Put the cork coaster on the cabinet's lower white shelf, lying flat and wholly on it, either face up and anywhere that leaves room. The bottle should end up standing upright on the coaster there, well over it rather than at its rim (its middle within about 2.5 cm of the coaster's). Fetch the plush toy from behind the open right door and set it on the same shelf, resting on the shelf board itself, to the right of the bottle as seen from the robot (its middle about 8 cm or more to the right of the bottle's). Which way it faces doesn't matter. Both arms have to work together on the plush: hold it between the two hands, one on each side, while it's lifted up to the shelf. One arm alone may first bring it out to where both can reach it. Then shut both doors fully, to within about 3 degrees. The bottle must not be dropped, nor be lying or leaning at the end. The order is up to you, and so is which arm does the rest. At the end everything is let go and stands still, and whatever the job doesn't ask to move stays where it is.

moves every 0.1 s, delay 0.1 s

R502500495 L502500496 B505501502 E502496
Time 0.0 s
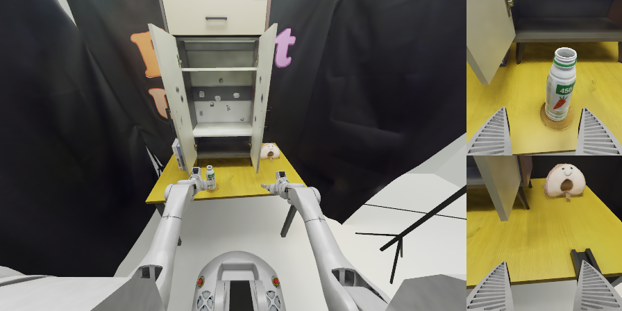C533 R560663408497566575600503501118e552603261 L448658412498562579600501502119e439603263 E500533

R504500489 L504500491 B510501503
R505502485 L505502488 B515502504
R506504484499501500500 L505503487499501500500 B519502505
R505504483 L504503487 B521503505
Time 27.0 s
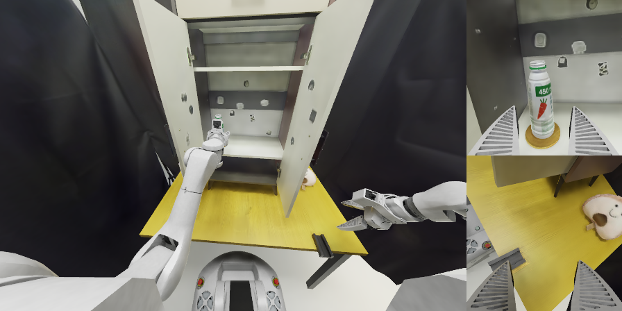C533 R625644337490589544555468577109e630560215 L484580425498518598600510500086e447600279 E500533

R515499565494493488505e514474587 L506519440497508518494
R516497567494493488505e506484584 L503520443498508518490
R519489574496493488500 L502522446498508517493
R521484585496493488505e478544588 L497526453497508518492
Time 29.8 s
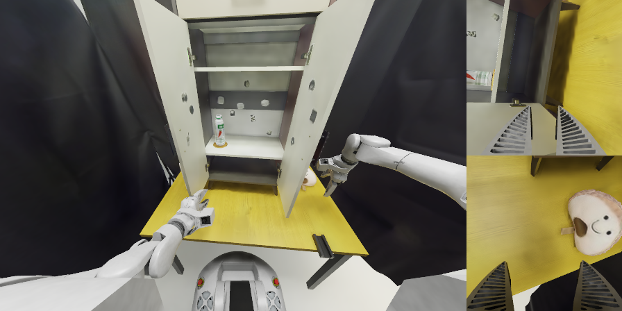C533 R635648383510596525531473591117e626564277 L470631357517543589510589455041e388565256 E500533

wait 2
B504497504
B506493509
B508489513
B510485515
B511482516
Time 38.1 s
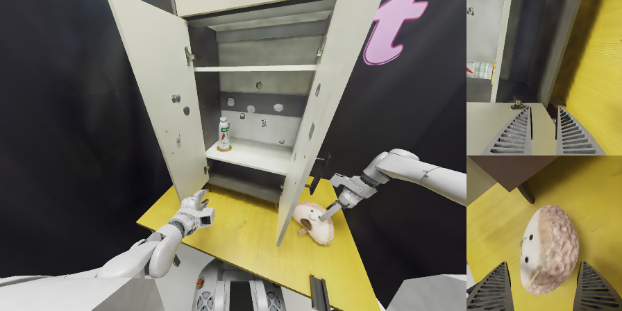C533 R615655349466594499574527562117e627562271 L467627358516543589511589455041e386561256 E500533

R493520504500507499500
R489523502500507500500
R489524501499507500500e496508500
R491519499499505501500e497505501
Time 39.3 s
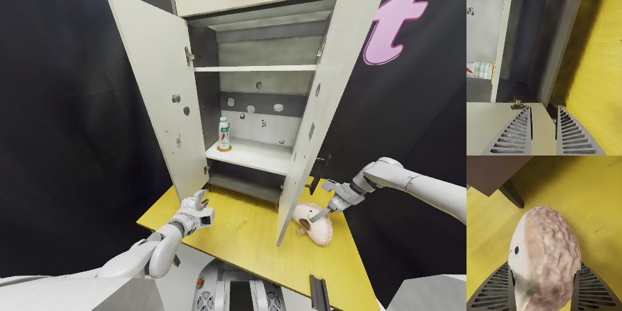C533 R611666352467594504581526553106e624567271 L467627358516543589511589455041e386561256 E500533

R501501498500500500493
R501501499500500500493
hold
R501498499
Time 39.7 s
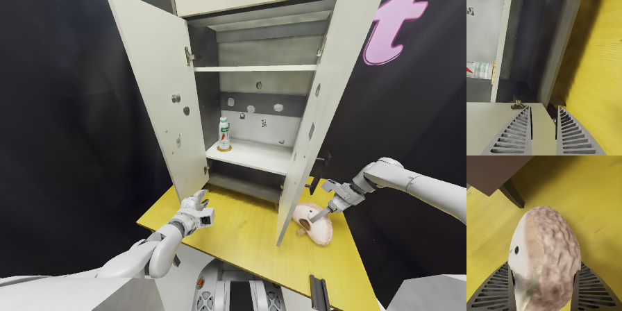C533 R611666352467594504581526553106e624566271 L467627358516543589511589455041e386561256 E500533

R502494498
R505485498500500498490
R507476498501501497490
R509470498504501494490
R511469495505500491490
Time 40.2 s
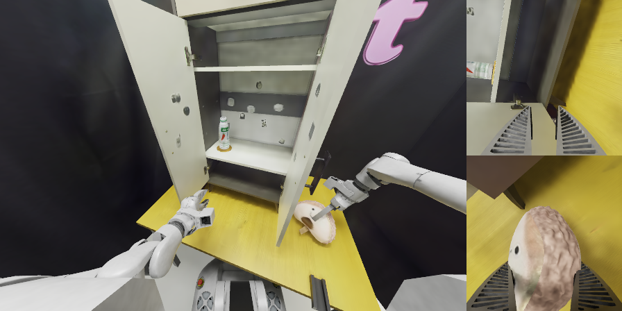C533 R613658353471595508582521553106e627562268 L467627358516543589511589455041e386561256 E500533

R509478491502499493490
R506486491501500495490
R503492497
R502498496e500502497
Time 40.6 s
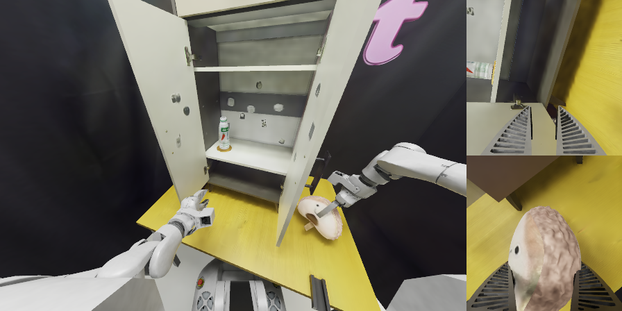C533 R615651351479597511583512554106e631556264 L467627358516543589511589455041e386561256 E500533

R500500498e498504500
R498502497
R498500498
hold
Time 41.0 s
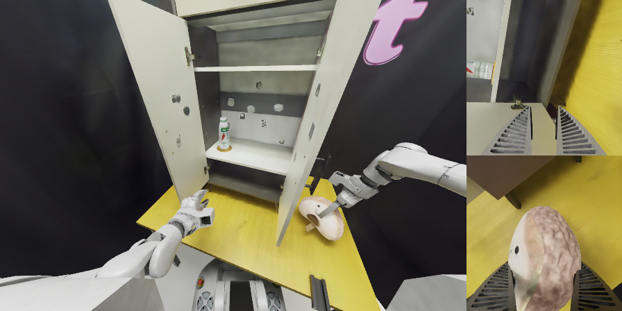C533 R616651350479597511583512554106e631556263 L467627358516543589511589455041e386561256 E500533

hold
hold
hold
hold
hold
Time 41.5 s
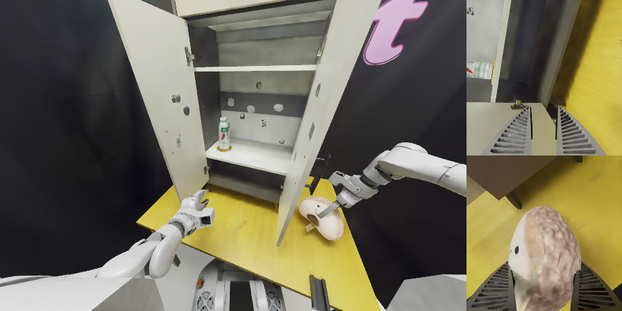C533 R615651350479597511584512554106e631556262 L467627358516543589511589455041e385561257 E500533

B498502495
B496506489
B494509484
B492513483
B490516480
B490517480
B490518480
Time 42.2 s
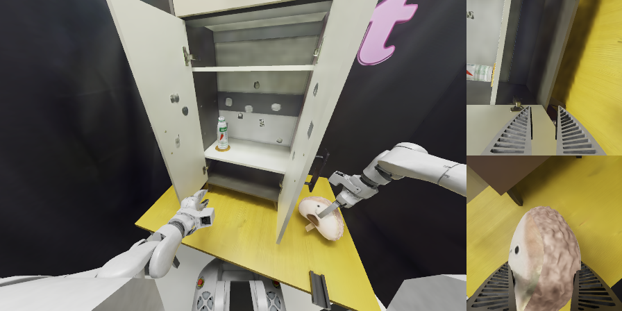C533 R614650352479597511584512552106e628556265 L466626362517543589510589455041e383560262 E500533

B490518480
B490518480
B489518481
B489518481
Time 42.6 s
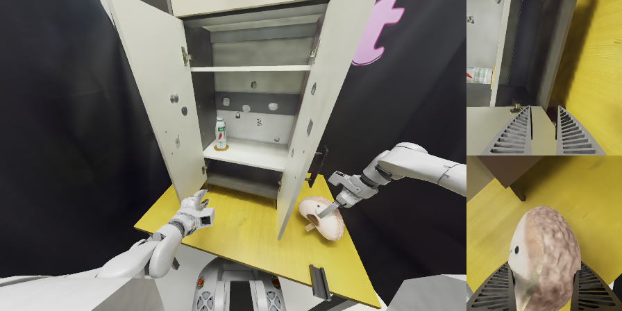C533 R616652349479597511584512553106e631558262 L468628358516543589510589455041e386562257 E500533

B489518481
B489518480
B490518480
B490518480
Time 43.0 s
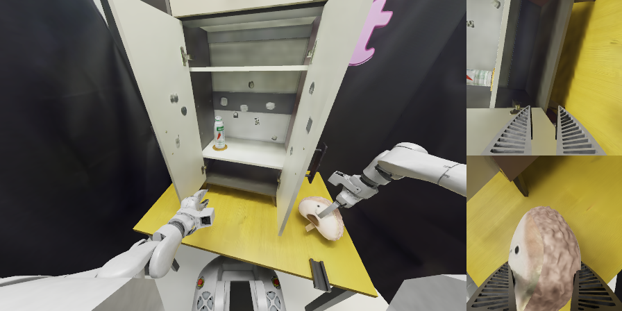C533 R614653348479597511585512552106e628559260 L466629358517543589510589455041e383563258 E500533

B490518480
B489518481
B489518480
B489518480
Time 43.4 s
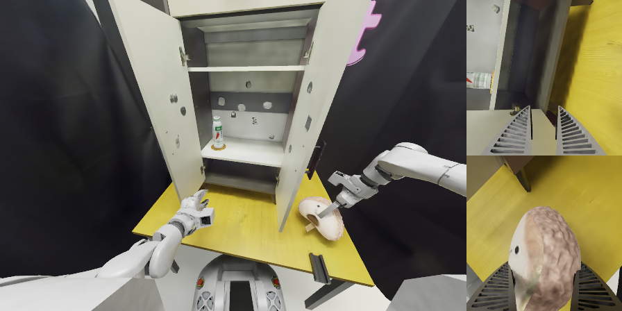C533 R616649349479597511584512552106e630555262 L468625359517543589510589455041e385559259 E500533

B489518480
B489518480
B489518481
B489518481
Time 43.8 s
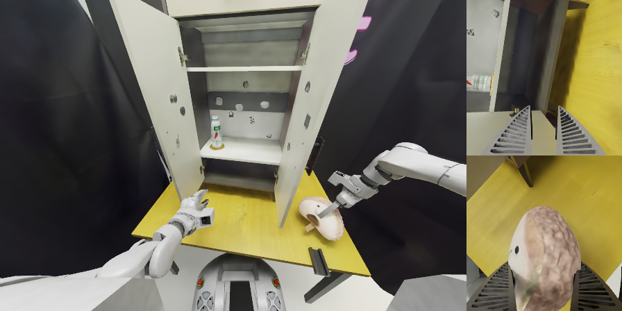C533 R614649350479597511584512553106e629555262 L466625359517543589510589455041e384559259 E500533

B490518481
B490518480
B490518480
B489518480
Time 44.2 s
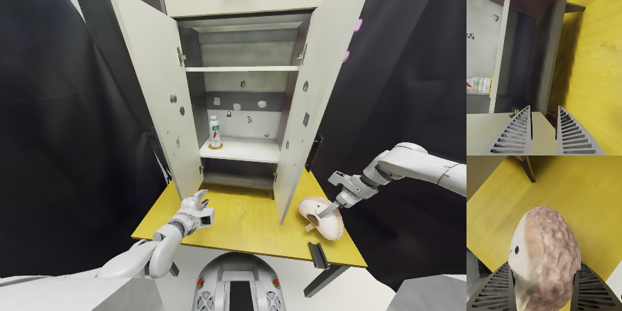C533 R614649349479597511584512553106e629555261 L466626358517543589510589455041e383559258 E500533

B489518480
B489518480
B489518481
B489518481
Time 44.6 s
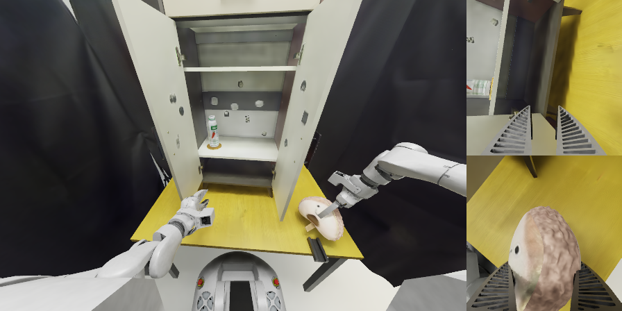C533 R615654353479597511584512552105e629560266 L467631364517543589510589455041e384564264 E500533

B489517481
B489517480
B489517480
B489518480
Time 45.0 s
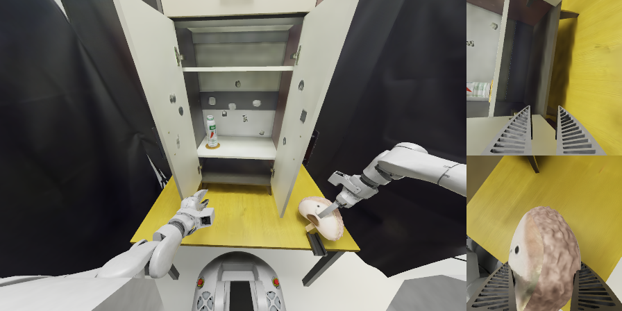C533 R618652347479597511585512552105e632558260 L470628358518543589510589455041e387562258 E500533

B491514486
B494510492
B496506496
hold
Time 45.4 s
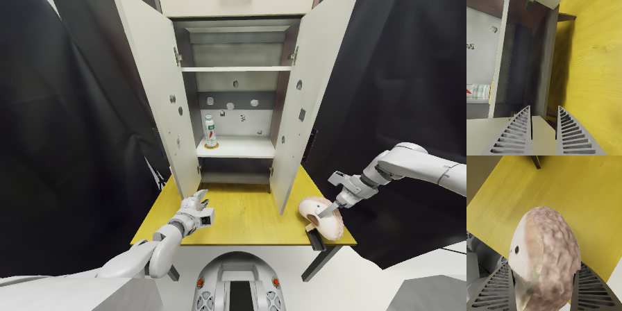C533 R615651349479597511584512552105e629557261 L467627359517543589510589455041e384561259 E500533

hold
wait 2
R499500497501497499490
R497499493502494498490
R495499486505489496490
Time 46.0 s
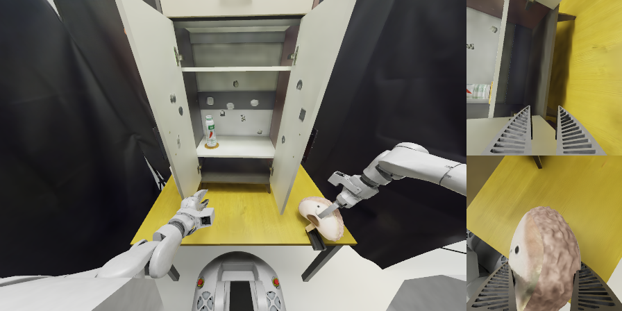C533 R614650348479597512583511555105e630555259 L467627359517543589510589455041e384561259 E500533

R494499480507486495490
R495505468505483494490e502500458 Le500503492
R492513457504481493490e496521448 Le501504491
R488515450505479493490e493527439 L502504496
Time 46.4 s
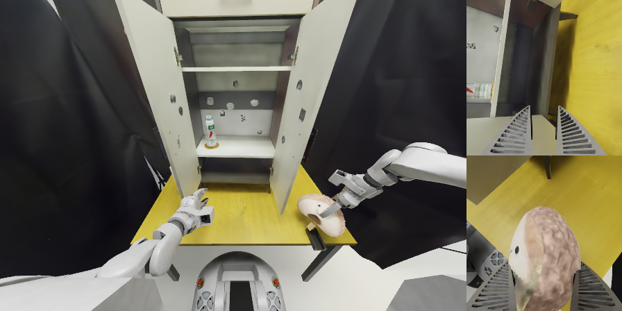C533 R613645348483596520574499568105e632551250 L467627360517543589510589455041e384561258 E500533

R489514448505480494490e492524435
R487514449504482495490e491517438 L500498501
R485511459505483496490
R484505469506483496490 Le501505490
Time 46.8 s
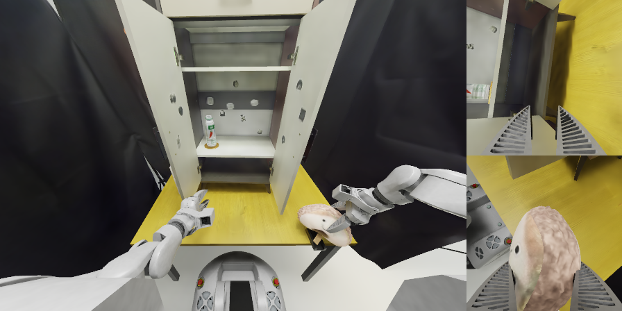C533 R609647333487595527550483585105e629558228 L467627359517543589510589455041e384562257 E500533

R483503472506483496490 Le501506489
R480502476507483495490 L501506495
R478502478507483495490
R473501482505488497490 L499498501
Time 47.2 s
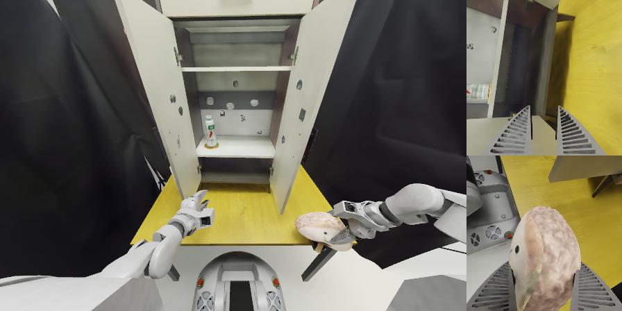C533 R602647327486594532528473592104e626559217 L465629359516543589511589455041e384564254 E500533

R469501485504492498490
R459501491502494499490 Le501505490
R453503494501496500490 Le502506489
R448501502502496499490 L501505496
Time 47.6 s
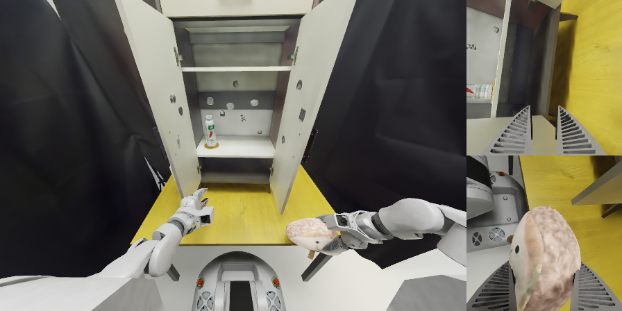C533 R584649321484593534517469594104e626557215 L465628359516543589511589455041e384565252 E500533

R446499507502496499490
R444497509502496499490 L499498501
R444496510503496499490e508511557 L499498501
R446494515504496499490e503519565
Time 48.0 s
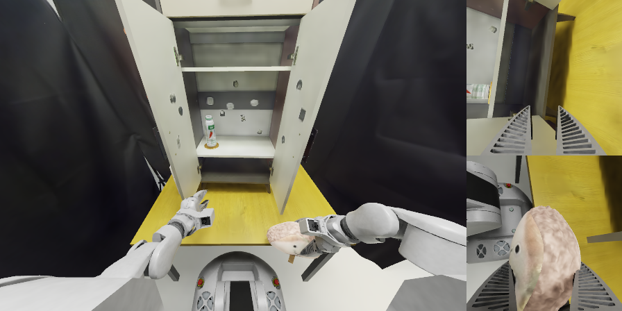C533 R561652317482593531513471595104e628560228 L465628359516543589511589455041e385565251 E500533

R447489524506496499490 Le502505490
R446488533507497498490e480545571 Le502506490
R438488537507496499490e466558567 L501505497
R428487546504496500490e446571570
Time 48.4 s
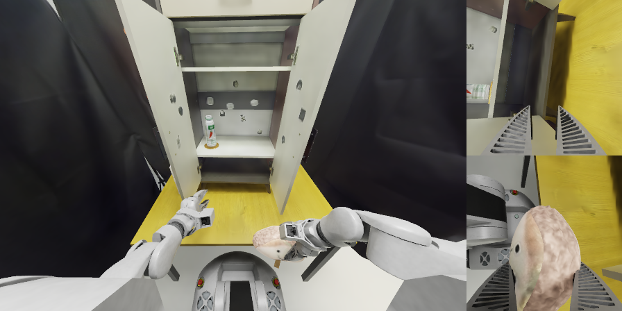C533 R548655318483594531510471595104e624571245 L465629359516543589511589455041e385566249 E500533

R418487551500495501490e432570581 L500498502
R414491557494494502490e429552600 L500499501
R415492563490494503490e432525615
R428490574490494502490e436504610 Le501504492
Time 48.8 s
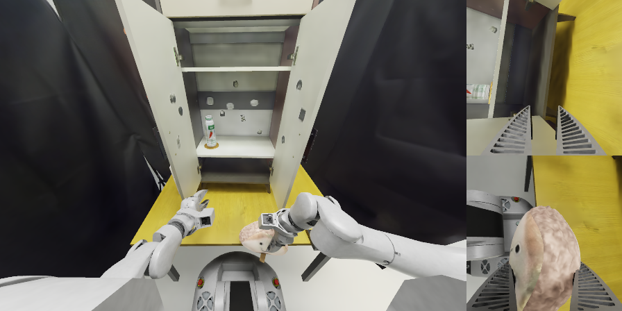C533 R527658329481596520506481598103e607585266 L465628359516543589511589455041e385567248 E500533

R443490575490496501490e441490592 Le502504491
R454494566491497501490 L501503497
R460501554489497501490
R465505543490497501490
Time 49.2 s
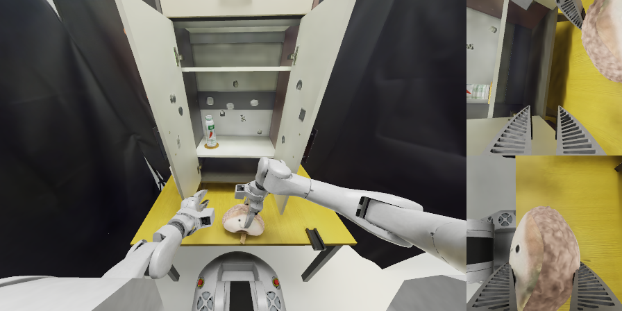C533 R511658350480598504503497600103e588584294 L465628359516543589511589455041e386568247 E500533

R471505538492497501490
R481508523496498501490e474483522
R489509513e489488513
R497507510
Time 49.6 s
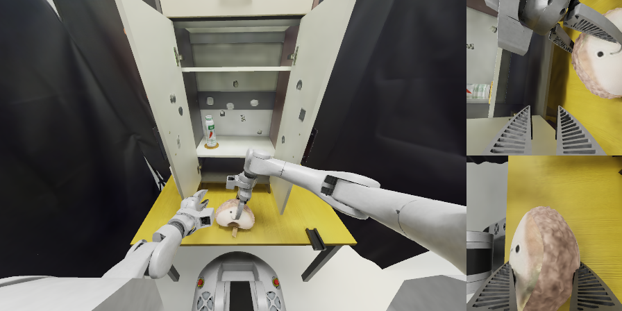C533 R502662361478597493501507600103e574578305 L465628359516543589511589455041e386568246 E500533

R498505505 Le501503493
R498503503501499500518 Le501503493
R499502502501499499518e501495504 L500504498
R499501501501499499513e501495504 L500501500
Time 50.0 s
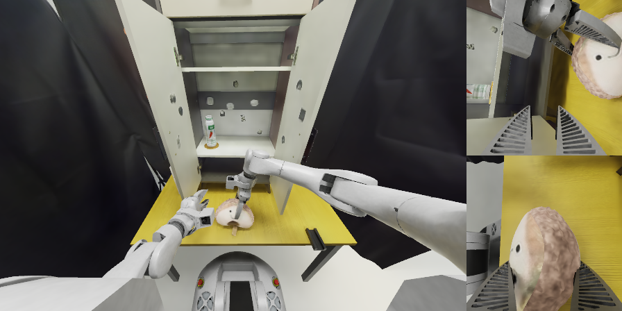C533 R501664362478597493501507600111e573577306 L465628359516543589511589455041e386569245 E500533

R500497504
R501498504
R501499503
R501499503
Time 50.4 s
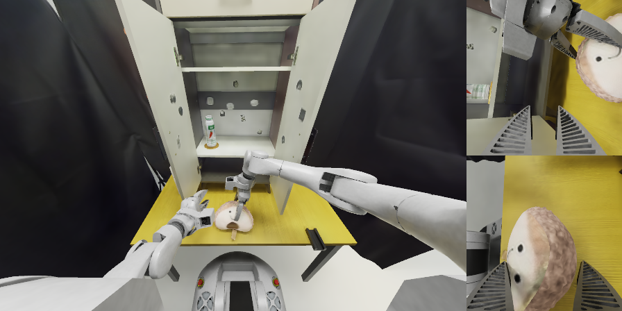C533 R501664362479597494500507600118e573577307 L465628359516543589511589455041e386569245 E500533

R501499502
R501500502
R506498501503501499500
R511495501505502499500
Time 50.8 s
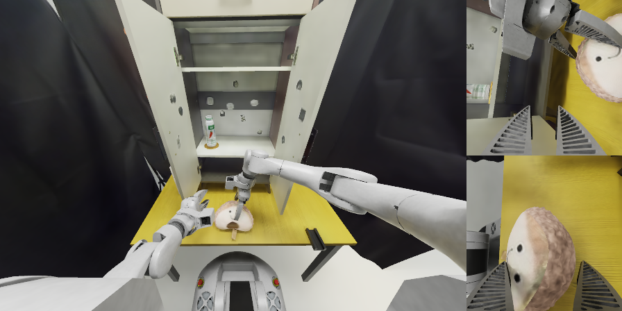C533 R501664363479598495500505600118e574577306 L465628359516543589511589455041e386569245 E500533

R521492499510504497500
R528490499514506496500e535500488
R527494493515505496500e534503484 L499508498500500501500
R526496491516504495500 L499517497500500503500
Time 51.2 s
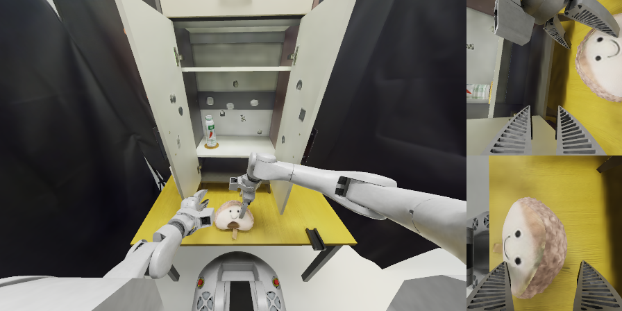C533 R510659364484597516507485599118e585579301 L465629359516543589510589455041e387570245 E500533

R522501488517501495493 L500534493500501505500
R518506484516500496493 L499542494500501507500
R515514475515500496486e505543435 L499549493500500508500
R514517471516500495491e505539430 L499550494501500508500e519526494
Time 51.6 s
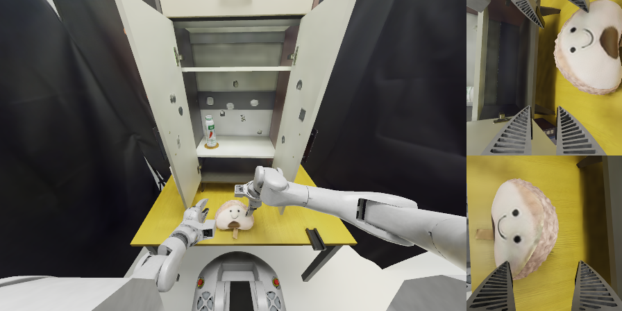C533 R517658365489592538506462592109e591586289 L465644356513545588502589454041e390575244 E500533

R514519468517499495488e507531429 L499550494500500508500
R513520468516499496493e509522431 L500550493500501507500
R512519471515498496489 L500535497500501505500
R511517475515498495493 L500524498500500504500
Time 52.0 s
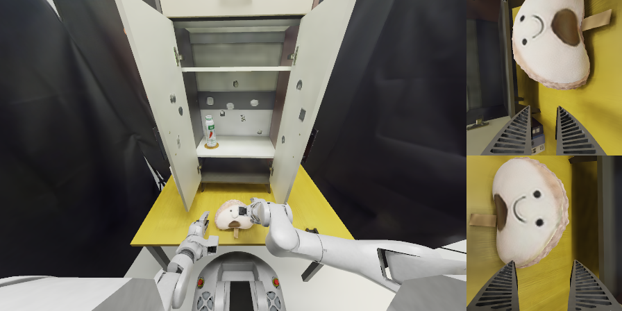C533 R524662358495577564503436577091e593597261 L464665352509547588492588454041e397584242 E500533

R511516476515499495489e498508432 L501510500
R512515477516499495493e494505428 L501502501
R509520472514498496489 L500498502
R508520473513498496493 L499498502
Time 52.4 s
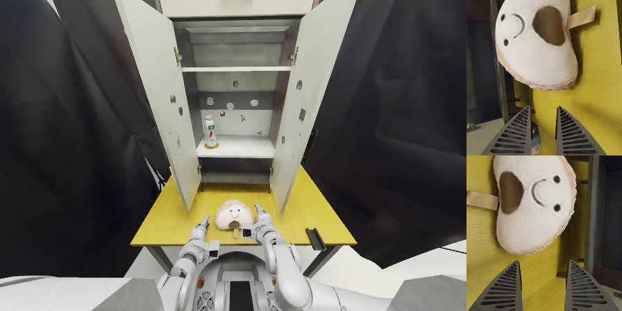C533 R529663355499559580498420559078e593599240 L464668352508547588490588454041e399586242 E500533

R506516479510499497493e488497454 L499498501
R503514482506499498500e486498462 L500498501
R498511485
R497507491 L499499501
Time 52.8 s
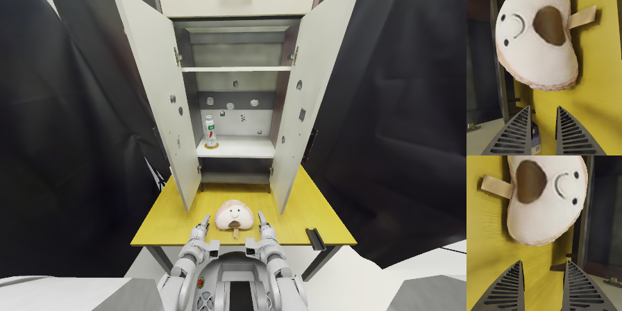C533 R532667349501547588493412547070e590598225 L464668352508547588490588454041e399586242 E500533

R498502498
R498501499
R498501498
R498501498
R498501499
hold
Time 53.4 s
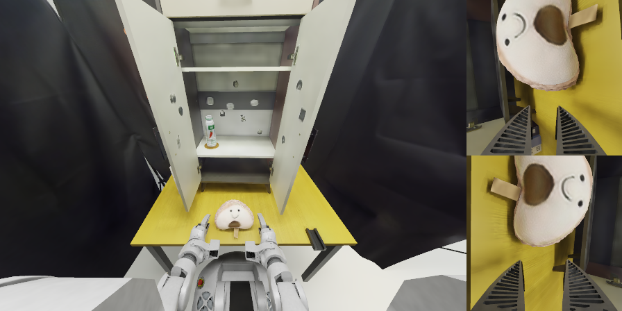C533 R532668348500548588493412547070e590598223 L464668352508546588490588454041e399586242 E500533

hold
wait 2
R500502504 L501504504
R499505507 L502507507500499500500
R498510515500498500489 L506515513500497499500
